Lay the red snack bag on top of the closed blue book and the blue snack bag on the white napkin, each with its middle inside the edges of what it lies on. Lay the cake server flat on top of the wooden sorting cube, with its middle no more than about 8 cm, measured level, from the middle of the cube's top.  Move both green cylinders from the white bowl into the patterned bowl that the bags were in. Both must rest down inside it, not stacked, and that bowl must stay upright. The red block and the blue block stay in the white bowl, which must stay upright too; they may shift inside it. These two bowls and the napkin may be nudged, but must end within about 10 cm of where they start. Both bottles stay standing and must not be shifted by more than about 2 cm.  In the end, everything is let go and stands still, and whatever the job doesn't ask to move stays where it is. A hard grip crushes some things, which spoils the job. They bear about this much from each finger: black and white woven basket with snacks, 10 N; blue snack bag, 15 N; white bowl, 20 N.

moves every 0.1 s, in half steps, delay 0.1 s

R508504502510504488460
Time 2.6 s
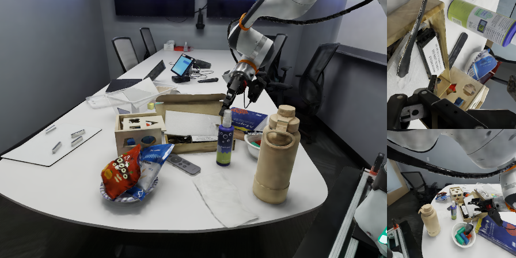C525 R530576450454555431504423436087e588470403

R516508503521508477460
R524508501531512465460
R528500493535514459460
R534492487538514457469
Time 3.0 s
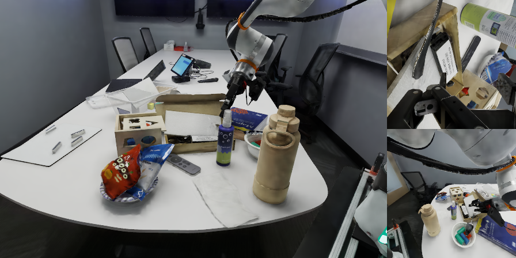C525 R531580453457566438495430429061e587467400

R539488485538516457478
R545492484538516457487
R549494486537516459500
R551498486537516459500
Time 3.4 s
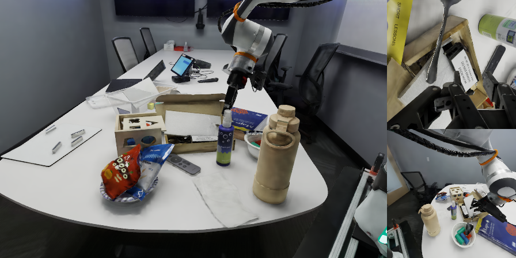C525 R535581454469584455477448418034e585457389

R551498486535516461500
R541496485525514471500
R536494487527514471500
R534494491529514469500
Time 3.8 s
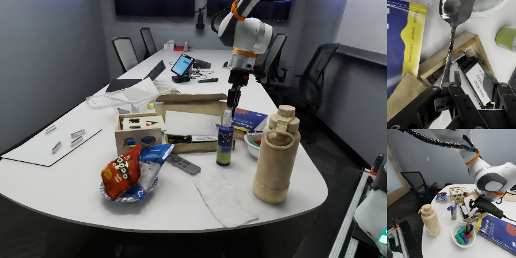C525 R540582454483594471464467413034e584451381

R530494493525512475500
R524492491523510477500
R526492493525512477500
R530494497527512473500
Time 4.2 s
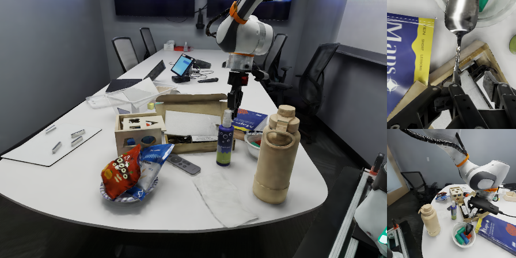C525 R543583454495598483457483411034e584448376

R530494495527512473500
R520492493519510483500
R514490493512506490500
R512488494508504496500
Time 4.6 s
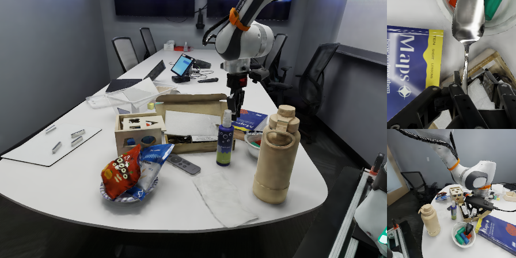C525 R545584454507600494452498412034e583447372

R514488498506504498500
R512488498
R510488496
R506488496
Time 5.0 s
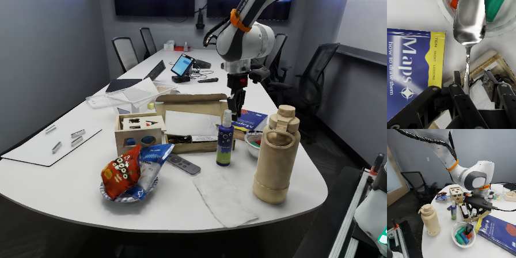C525 R546584454508600496451500413034e583447372

R502492494
R500494496
hold
hold
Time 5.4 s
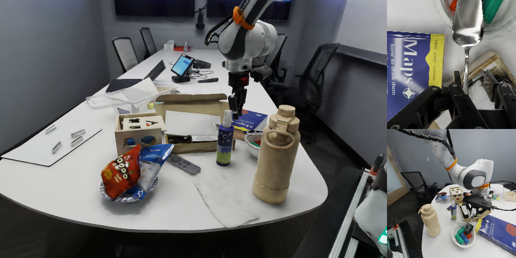C525 R547582453507600497450501413034e585446370

R500504504
R500504504
R500504504
R500504504
R500504504
R500504504
R500504504
R500504504
R500504504
R500502504
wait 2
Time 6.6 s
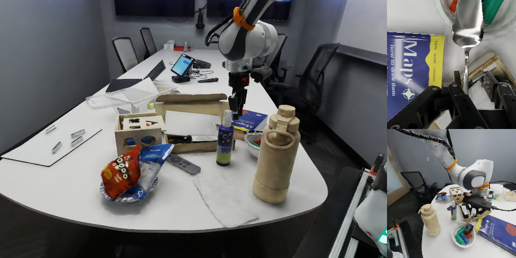C525 R547582453508600497450501413034e584446370

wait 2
R500520502
R502542500
R504562498
R504576494
R500570492
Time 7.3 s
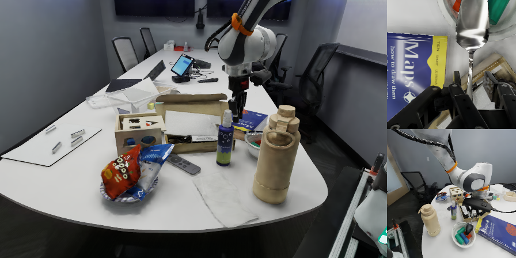C525 R548587454509600498450503413034e582448372

R498558490
R496542490496498504500
R494530492496498506500
R492516494496498506500
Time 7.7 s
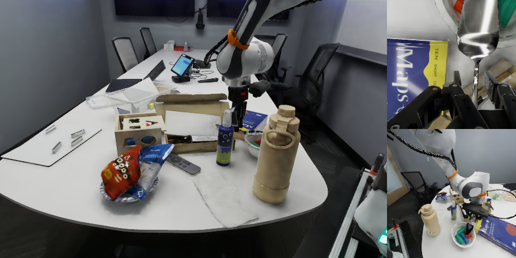C525 R549596453510599498450503414034e578451375

R492508496496498506500
R490502496498498506500
R490500496498498506500
R490500494498498506500
R490500494496498506500
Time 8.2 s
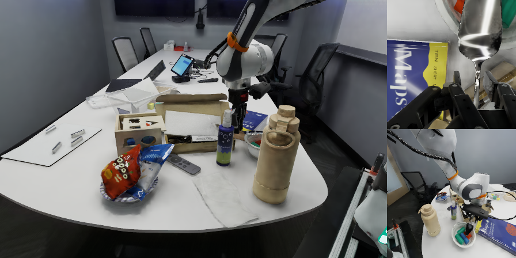C525 R549597453510599497450503414034e577452376

R492500494498500506465
R496500496498500504465
R498498498500500502469
R500498498500500502478
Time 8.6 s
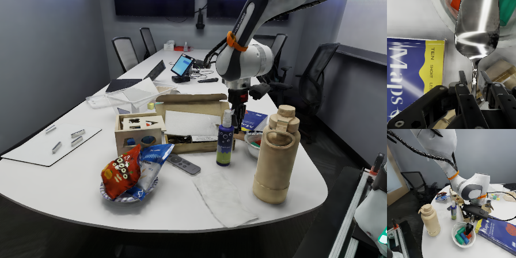C525 R548598453508600496450501413017e577452376

R498498498500500500487
R500498498500500500493
R500482498500500500493
R500466498500500500493
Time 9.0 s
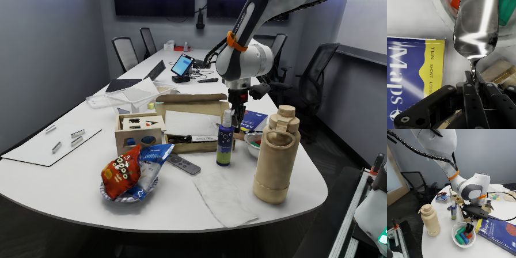C525 R548598453508600496450501413007e578452376

R500442498
R502422496
R508412492
R512412492
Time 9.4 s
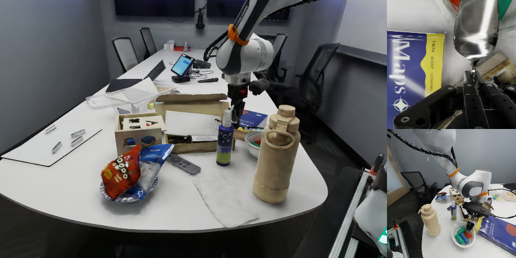C525 R546592454506600497451500413007e580450375

R514436491498502494493
R514460489498504494493
R514482489498504492493
R514494489500504492493
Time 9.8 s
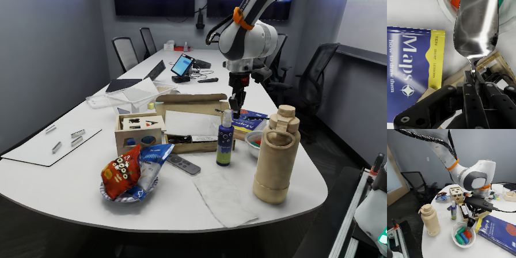C525 R546583454504600496452499413007e585446371

R514498489500504490493
R514498491500504490493
R512498490500504494493
R508498494
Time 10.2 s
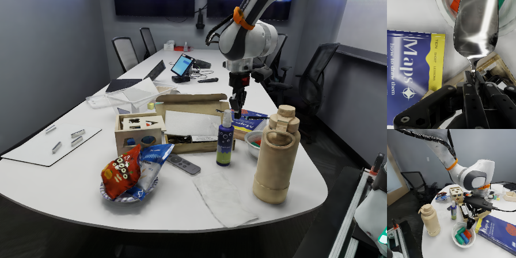C525 R547583453507600496451500413007e585446371

R506496496
R504496498
R500496498
R498496498
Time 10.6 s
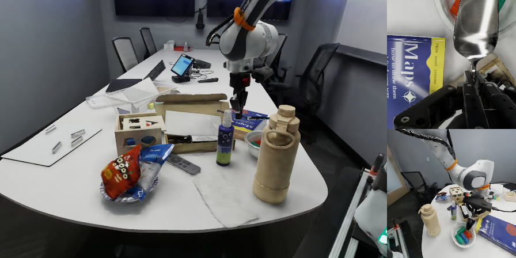C525 R548583453508600496450501413007e585446370

hold
hold
hold
hold
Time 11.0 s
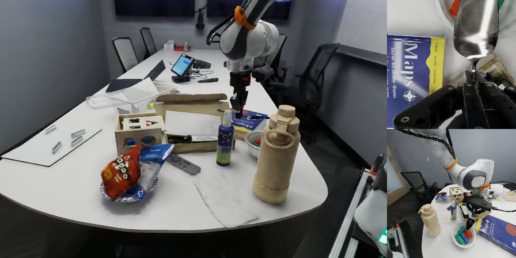C525 R548582452507600496450500414007e585445370

hold
R478498501500502500493
R458494503500504500493
R430490504502508500493
R408486507502512500493
R396488510504514500493
R391492514504514500493
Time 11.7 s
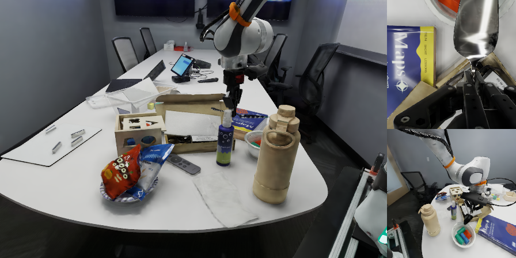C525 R540579451507600497447501415007e584445369

R391498516504516500493
R393500516502516498493
R391502514502514498493
R390502510500514500493
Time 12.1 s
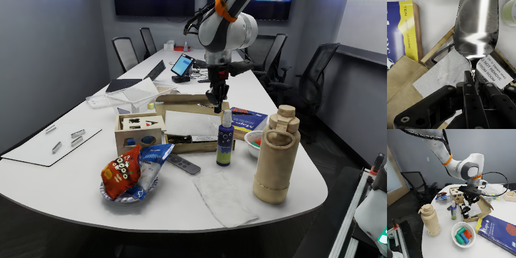C525 R525576451506600499441503419007e579447368

R388504508500512500493
R388504502500512500493
R386504498500512502493
R386504494500514502493
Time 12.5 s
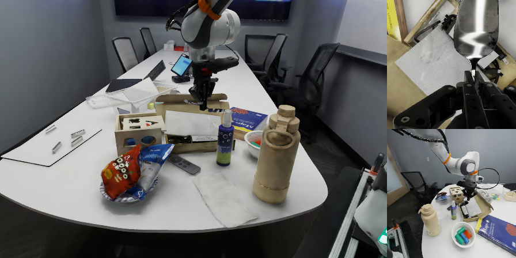C525 R511573450507600501437505423007e574450368

R386504488500514502493
R386504484498514502493
R387506482498512502493
R387508478498512502493
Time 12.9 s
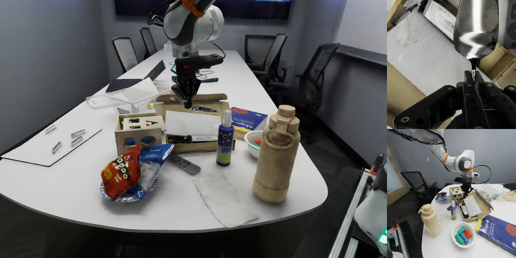C525 R497570447506600502432506427007e568453367

R387510476500512502493
R387512474500512502493
R387512472498514502493
R387514472498516502493
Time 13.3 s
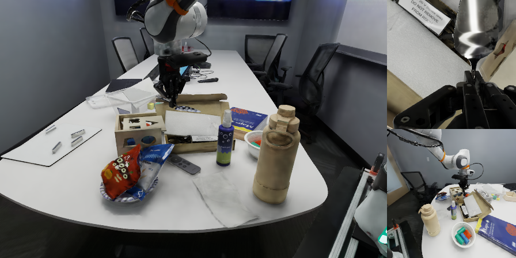C525 R484568442506600504428507431007e563457366

R385514472498516502493
R385516470500516502493
R385518468500514502493
R389520468498512502493
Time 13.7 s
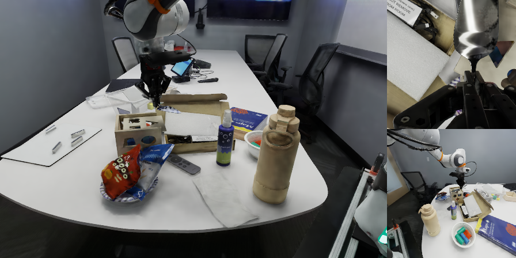C525 R470566437506600505423508437007e557462364

R413524479498510502493
R425534483496508502493
R434544488496508502493
R440548488496506502493
